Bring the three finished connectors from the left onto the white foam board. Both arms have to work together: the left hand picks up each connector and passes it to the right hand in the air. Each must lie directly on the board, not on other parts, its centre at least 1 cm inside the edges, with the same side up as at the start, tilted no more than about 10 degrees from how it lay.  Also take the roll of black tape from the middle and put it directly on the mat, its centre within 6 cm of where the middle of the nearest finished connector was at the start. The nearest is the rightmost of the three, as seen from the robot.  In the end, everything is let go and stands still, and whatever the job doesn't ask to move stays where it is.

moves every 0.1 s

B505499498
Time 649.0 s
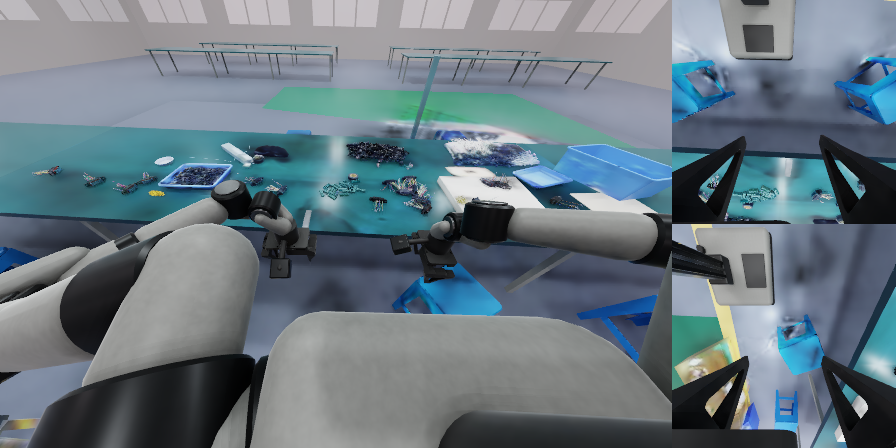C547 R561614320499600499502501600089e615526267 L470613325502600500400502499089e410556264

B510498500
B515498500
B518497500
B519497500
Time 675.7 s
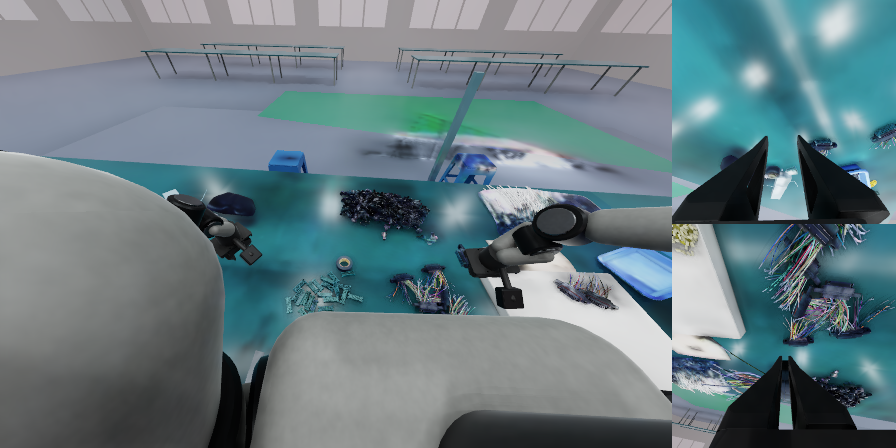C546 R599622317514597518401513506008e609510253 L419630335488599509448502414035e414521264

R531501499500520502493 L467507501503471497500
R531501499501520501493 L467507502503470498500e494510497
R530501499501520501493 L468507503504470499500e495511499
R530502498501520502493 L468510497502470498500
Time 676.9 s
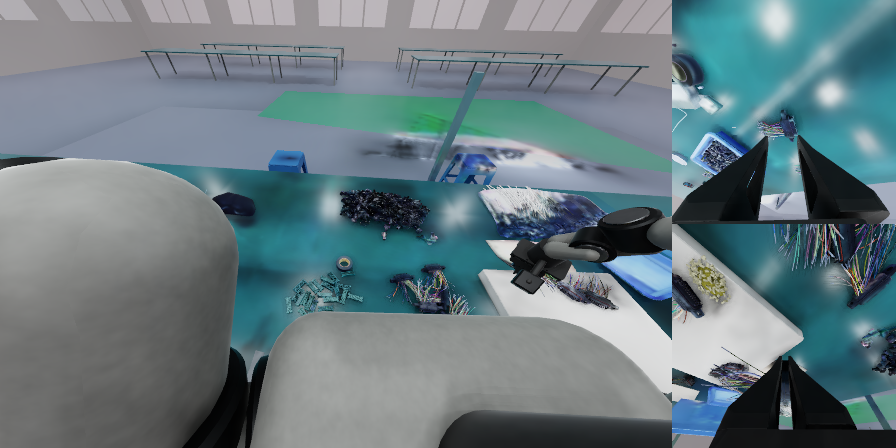C546 R632622318515598510436502577008e612513251 L378635343477597510568523430035e414535272

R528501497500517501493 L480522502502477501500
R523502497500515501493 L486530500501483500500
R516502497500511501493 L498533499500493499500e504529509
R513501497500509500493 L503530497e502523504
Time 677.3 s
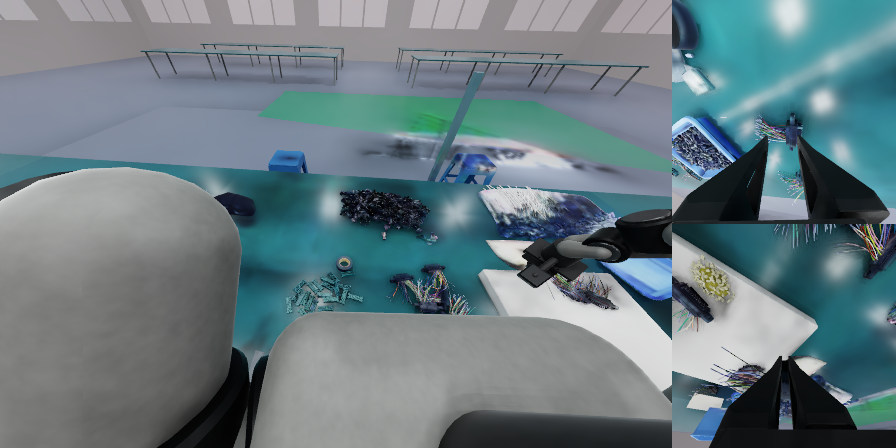C546 R640622317515598508451500587008e612514253 L372643344475597507581525447035e416544278

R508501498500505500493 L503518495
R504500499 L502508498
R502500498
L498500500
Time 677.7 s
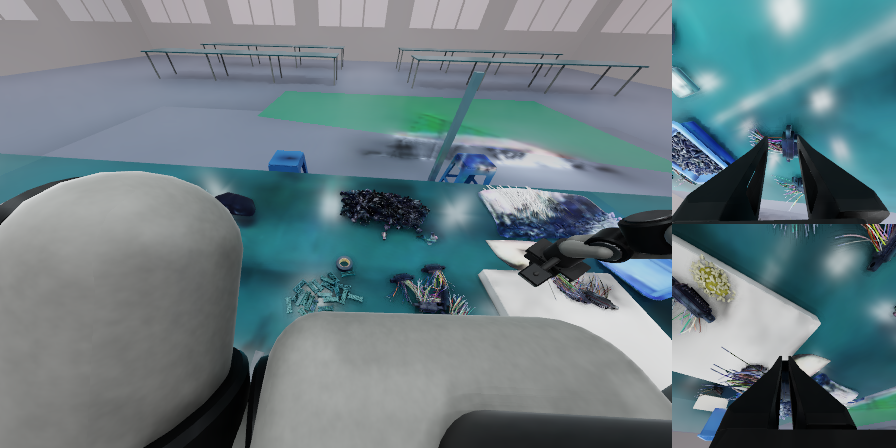C546 R641622317516598508454500589008e612514253 L373647343476597506581523446035e416547278

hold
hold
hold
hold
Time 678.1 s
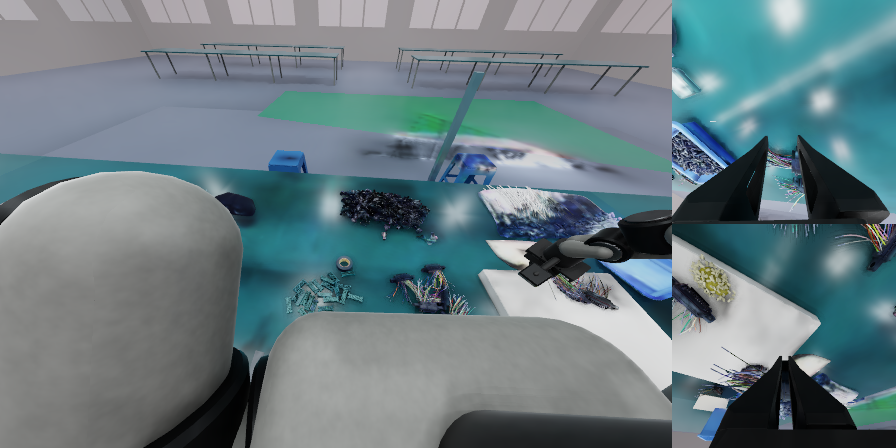C546 R641622317516598508454500589008e612514253 L373647343476597506581524446035e416547278

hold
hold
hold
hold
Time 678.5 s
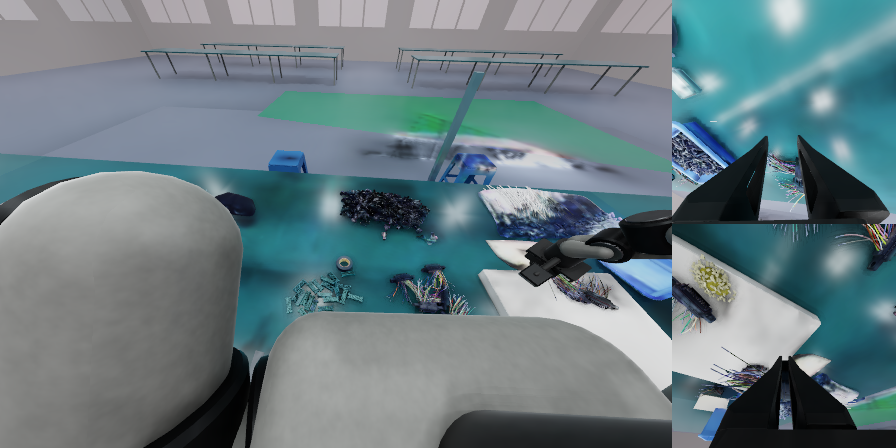C546 R641622317516598508454500589008e612514253 L373647343476597506581524446035e416547278

R507504502500502500493 L497500492499499499500
R514508505500504500493 L494500484497498499500
R525514510500506500493 L489500469494496497500
R526518515500507501493 L487501459493496496500
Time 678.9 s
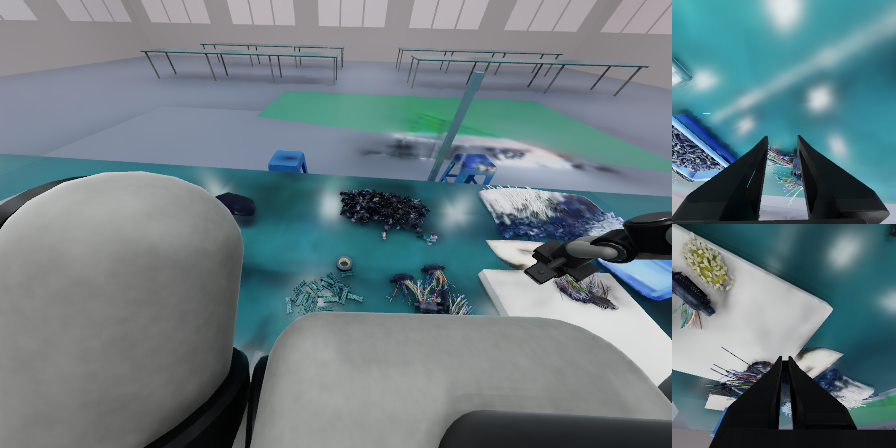C546 R649624318518598506460501592008e613517256 L371647339477597503582521446035e415546276

R525520514499507501493 L486501457493496496500
R523521512499507501493 L486501457492495496500
R517518510500505501493 L492501468494496496500
R511514508500504501493 L495501477496498497500
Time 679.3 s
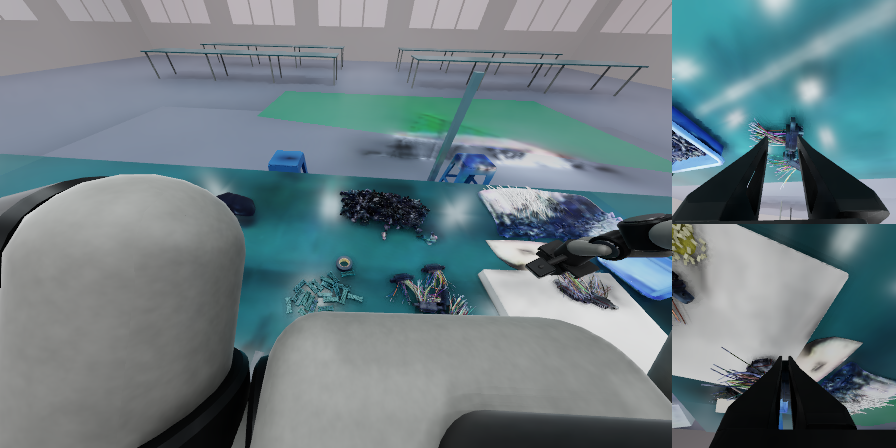C546 R662631322519598504472501596008e612527267 L365646323480598493585513449035e412542271

R503509505 L500502487498499498500
R498504503 L502503493
R496502502 L503502498
R497501502 L502502498
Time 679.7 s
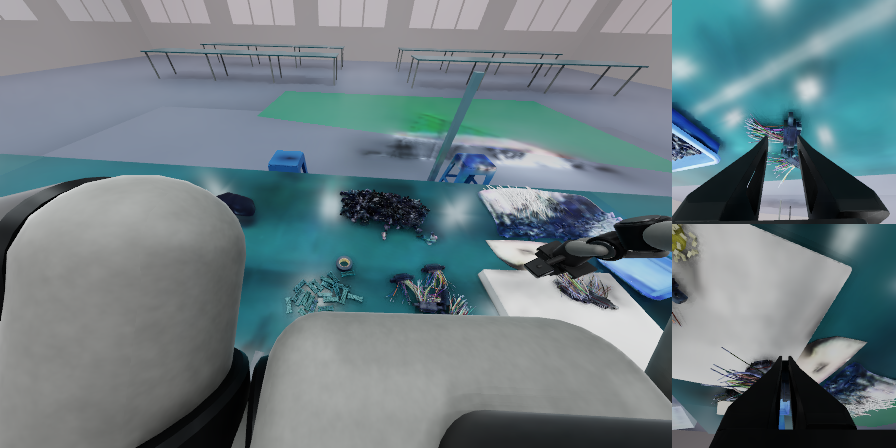C546 R662633323518598504473501596008e612529269 L364647321481598492585512449035e412541270

R497500502 L502502498
R497501502 L502502498
R497501502 L502501499
R498500501
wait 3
R500509500500499501493 L502507499499500499500
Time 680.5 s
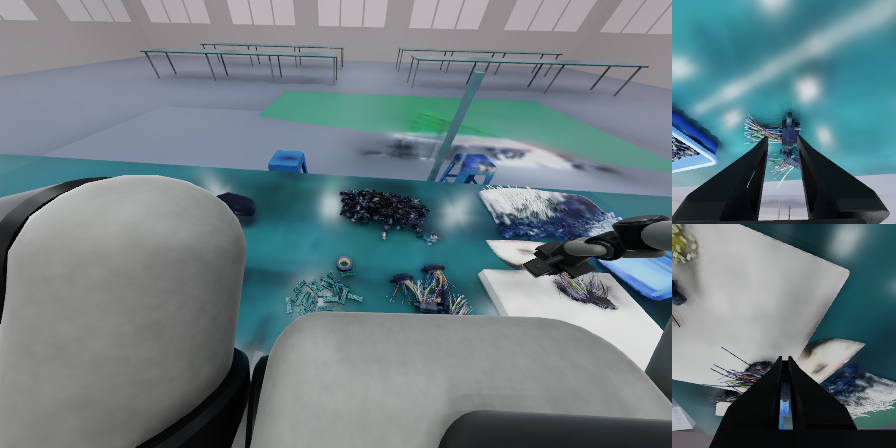C546 R662633324517598504472501596008e612530269 L365647320482598491586511450035e412542271

R499518501 L504514497
R499526499 L504520497499501499500
R498530498 L502520500
R501529500 L499518501
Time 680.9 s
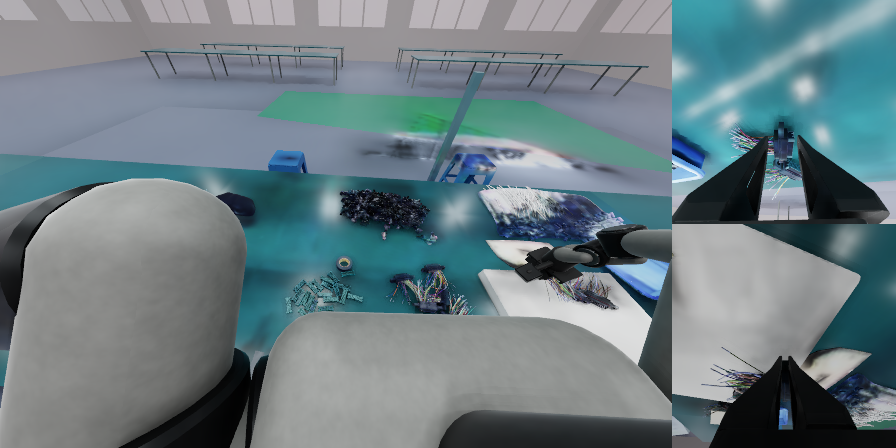C546 R661642324516599504472500596008e611536273 L366654319484598490586508449035e413546272

R501528499 L499518501
R499524498 L499515501
R498521498 L499513501
R499514499 L498508502
